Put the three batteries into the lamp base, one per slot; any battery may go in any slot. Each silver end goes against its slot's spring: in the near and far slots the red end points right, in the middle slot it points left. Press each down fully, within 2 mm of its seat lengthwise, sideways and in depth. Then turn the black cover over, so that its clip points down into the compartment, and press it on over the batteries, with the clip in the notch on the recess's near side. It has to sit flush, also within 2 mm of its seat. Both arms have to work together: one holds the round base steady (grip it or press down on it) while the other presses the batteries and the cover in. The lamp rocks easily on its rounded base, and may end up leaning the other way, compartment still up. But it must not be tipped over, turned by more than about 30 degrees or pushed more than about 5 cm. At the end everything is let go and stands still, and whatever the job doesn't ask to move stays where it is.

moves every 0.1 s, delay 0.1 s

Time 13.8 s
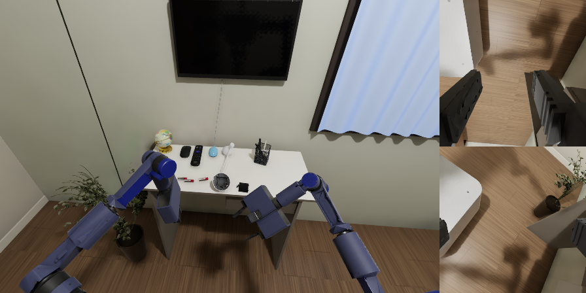C537 R514668354430570489454466582082e594639283 L458672367518598501491500600034e406625293 E500537

B518494504
B518494504
B518495504
B518495504
B518495504
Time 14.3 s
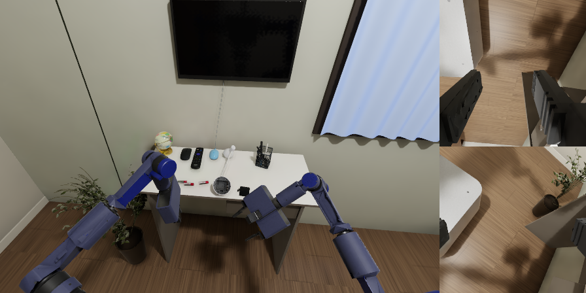C536 R519667357429570490455466583082e598638285 L464671371518598501492500600034e410624297 E500537

B518495505
B518495505
B518494504
B518494504
B518494504
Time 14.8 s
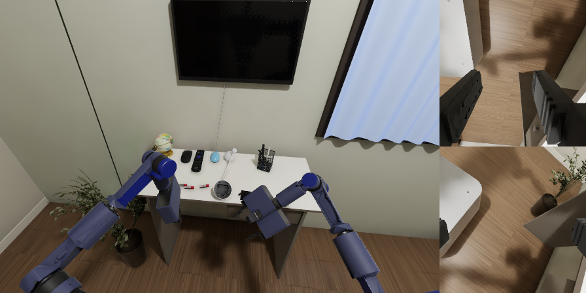C536 R520668357429570489454466582082e600639286 L465672370518598501491500600034e412625296 E500537

B518495504
B518495504
B518495505
B518495505
B518494504
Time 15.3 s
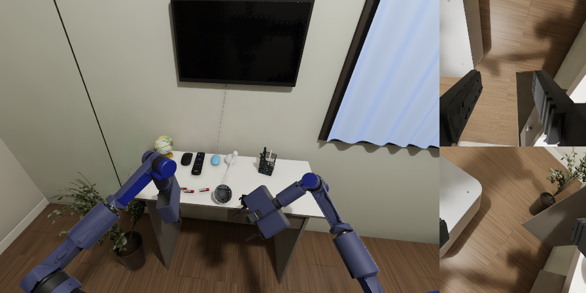C537 R519670357430570489454466582082e600641286 L463674369518598501490500600034e411627295 E500537

B518494504
B518494504
B519495504
B519495504
B518495504
